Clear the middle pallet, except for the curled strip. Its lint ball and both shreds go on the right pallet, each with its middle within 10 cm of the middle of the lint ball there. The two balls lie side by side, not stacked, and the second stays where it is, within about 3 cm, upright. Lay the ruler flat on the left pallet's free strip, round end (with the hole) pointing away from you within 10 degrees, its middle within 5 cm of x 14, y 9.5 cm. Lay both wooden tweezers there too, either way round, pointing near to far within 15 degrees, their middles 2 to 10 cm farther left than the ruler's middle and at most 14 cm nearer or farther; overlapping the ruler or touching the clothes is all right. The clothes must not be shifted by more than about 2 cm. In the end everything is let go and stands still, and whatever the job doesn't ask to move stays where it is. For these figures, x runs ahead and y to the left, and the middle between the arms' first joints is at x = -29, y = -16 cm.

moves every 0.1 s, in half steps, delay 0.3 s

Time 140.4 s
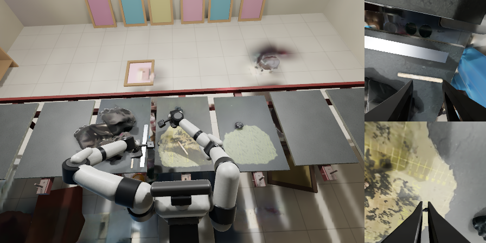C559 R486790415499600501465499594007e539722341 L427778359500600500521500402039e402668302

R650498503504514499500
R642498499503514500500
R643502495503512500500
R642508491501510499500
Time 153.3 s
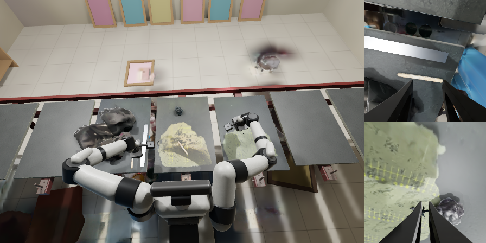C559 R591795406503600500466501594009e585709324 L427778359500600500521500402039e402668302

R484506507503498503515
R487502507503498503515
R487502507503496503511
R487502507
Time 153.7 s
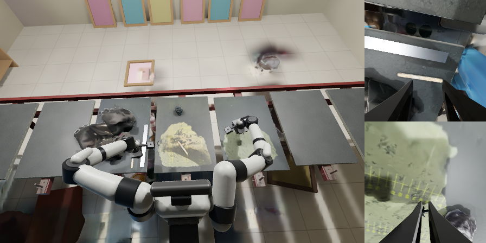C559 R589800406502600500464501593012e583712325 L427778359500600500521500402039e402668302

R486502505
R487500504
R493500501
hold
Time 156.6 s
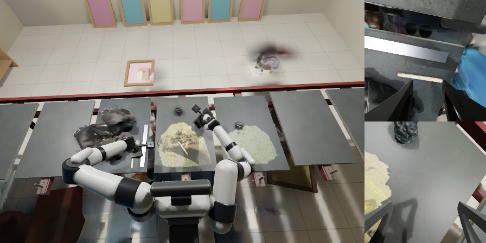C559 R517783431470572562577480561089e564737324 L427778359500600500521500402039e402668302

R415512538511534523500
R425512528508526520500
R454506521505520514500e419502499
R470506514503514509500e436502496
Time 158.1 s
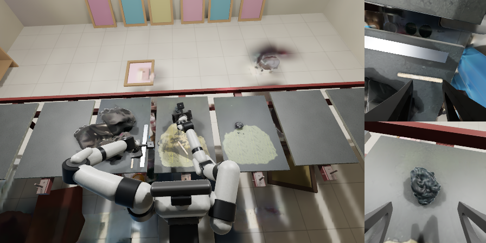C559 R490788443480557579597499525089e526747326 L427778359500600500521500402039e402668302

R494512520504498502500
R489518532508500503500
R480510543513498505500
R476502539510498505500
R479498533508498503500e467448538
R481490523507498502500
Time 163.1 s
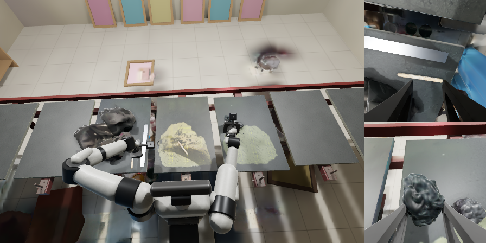C559 R579782418503551586600500497046e552763296 L427778359500600500521500402039e402668302

R614522473500508500490
R587536488
R568548500500504500490
R533540515
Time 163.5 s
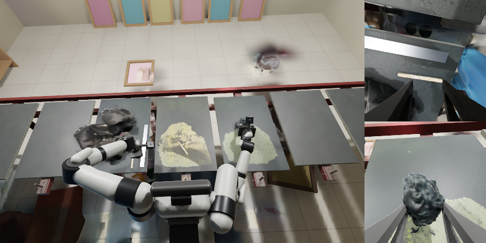C559 R602784411508551586600500490046e557761294 L427778359500600500521500402039e402668302

R519532518
R508516514
R502504511
R503496509503498497521
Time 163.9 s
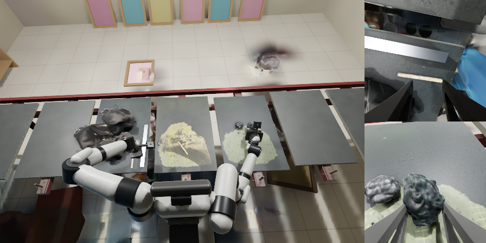C559 R612794411510551585599501487046e560760296 L427778359500600500521500402039e402668302

R500494508503498497521
R500496506501498499519
R498496504
R498496504
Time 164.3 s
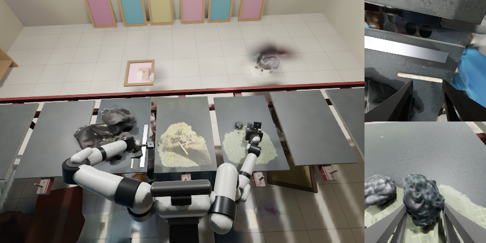C559 R613795412510551586599501488063e561759297 L427778359500600500521500402039e402668302

R498498504
hold
hold
hold
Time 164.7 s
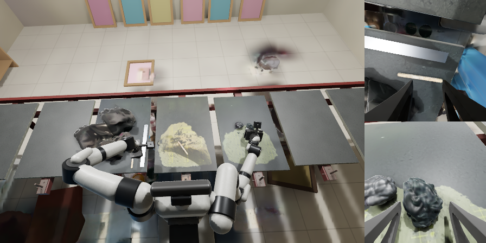C559 R612795412510550586599501488065e561759297 L427778359500600500521500402039e402668302

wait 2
R500490494 L513502505500506500500
R499480490 L527504508500512500500
R499464482 L549510514500524500500
R502454473 L565512516500532500500
R502442470 L584516520500542500500
R498434474 L595520523500548500500
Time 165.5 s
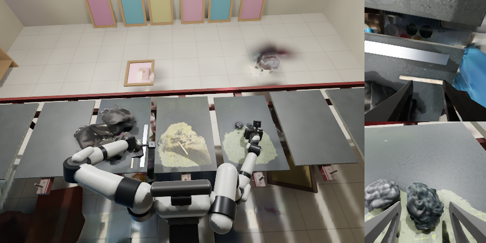C559 R612790412509550586599500489065e561759296 L431779361500600501514501401039e403669305

R499438482 L607522526500554500500
R501448486 L609524527499556501500
R498468489 L611524525497556500500e542538562
R500476492 L612524527497556500500e543542558
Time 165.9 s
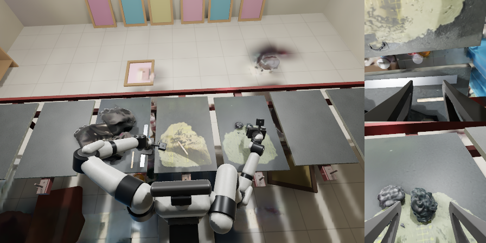C559 R612777408510550586599499489065e562760293 L449782366500600502482502402039e409672315

R502490493 L612524527499556499500
R502496496 L612524527500556500500
R499498496 L609520527500552500500
R499498496 L602518525500548500500
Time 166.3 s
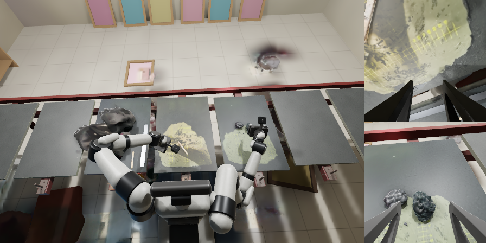C559 R612773407510550586599500489065e563759293 L470786372500600500446500416039e419679326

L583522519500538500500
L567526514500530500500
L539528507499518501500
L521526502500508500500e511532509
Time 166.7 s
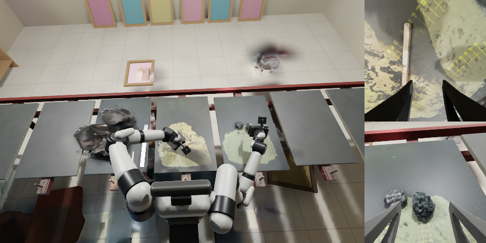C559 R612772407510550586599500489065e563759292 L489790377500600501421500438039e429685335

L506516500e500522503
L500508500
L496502501
L496502501
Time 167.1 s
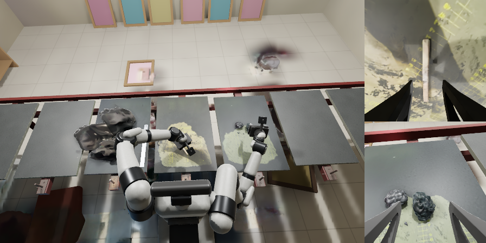C559 R612772407510550586599500489065e563759292 L495794378500600501416500445039e434689338

L496502501
L496502501
L496502501
hold
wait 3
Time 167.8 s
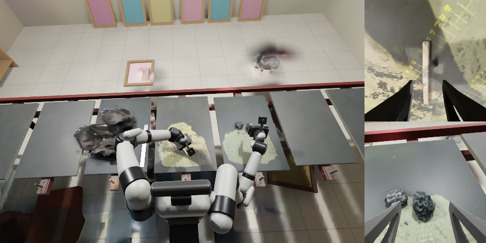C559 R612772406510550586599500489065e563759292 L495795378500600501416500445039e434690338

L500504503
L498508504
L501510504497502500500
L506510503
L507510504
L510508502
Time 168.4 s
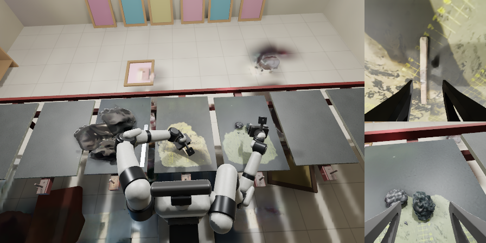C559 R612772406510550586599500489065e563759292 L493796379499600500417499445039e434691338

L510510502
L510508505
L508508503
L510506502
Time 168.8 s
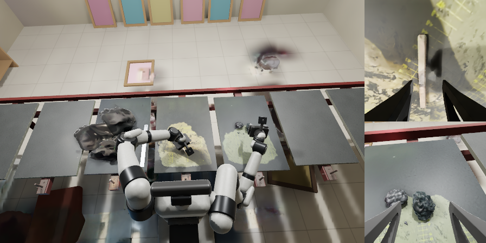C559 R612772406510550586599500489065e563759292 L492798379498600499417498445039e435693338

L513504502
L514502501
L513502499
L511502500
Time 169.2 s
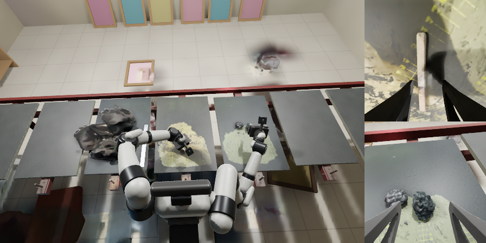C559 R612772406510550586599500489065e563759292 L492800380498600499417498445039e435694338

L510504502
L500500500500500500500
L500500500
hold
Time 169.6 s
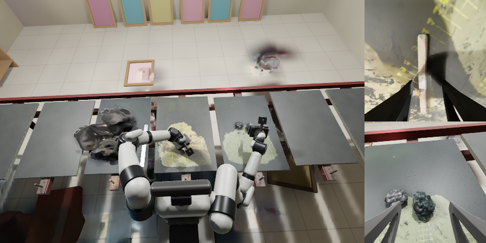C559 R612772406510550586599500489065e563759292 L492801380498600499416498445039e435695338

L506498500
L504500499500500500461
L504500499500500500461
L503498500500500500476
L503498500500500500492
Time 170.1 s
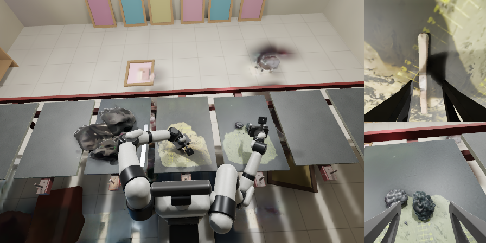C559 R612772406510550586599500489065e563759292 L492801380498600499416498445025e436695338

L503500500500500500492
L503500500500500500492
L501492501
L500484500
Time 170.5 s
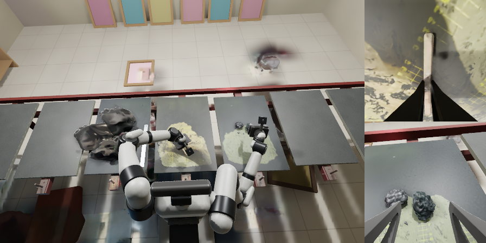C559 R612772406510550586599500489065e563759292 L492801380498600499416498445008e436695338

L499472499
L499464499
L496476501
L497488503
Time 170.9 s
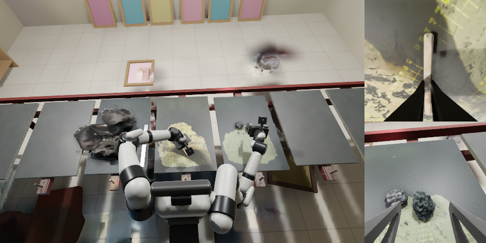C559 R612772406510550586599500489065e563759292 L493799380498600499416498446008e436694338

hold
hold
hold
hold
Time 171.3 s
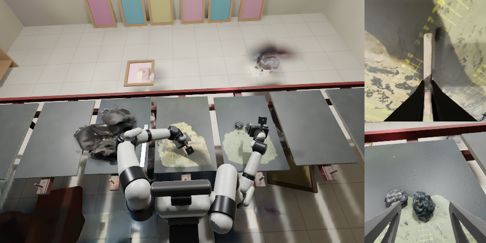C559 R612772406510550586599500489065e563759292 L493796380498600499416498445008e434691338

L487492498
L476486495
L452482490501504499492
L437482485501508499492
L409490478500514500492
L395492478500518500492
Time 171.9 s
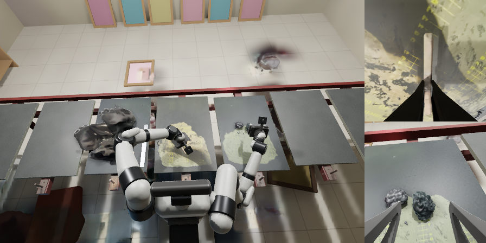C559 R612772406510550586599500489065e563759292 L487792378499600499416499447008e430687335

L382496476501522501492
L378500474503524500492
L378500472501526499492e444482451
L378500469500526500492e447486451
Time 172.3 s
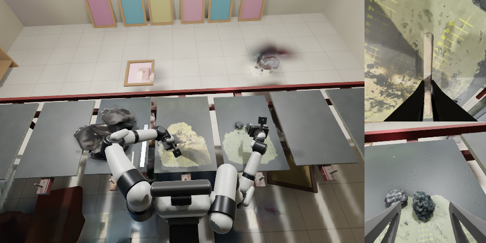C559 R612772406510550586599500489065e563759292 L470791374499600499410499456008e421682329

L378502469500526500492
L381506466500526500492
L377506467500526500492
L375502471500524500492
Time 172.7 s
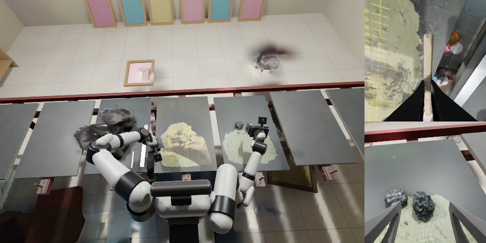C559 R612772406510550586599500489065e563759292 L447791368500600500403500475008e412677321

L396516474500520500492
L417530476500516500492
L455540481497510500492
L479548481496504501492e491536505
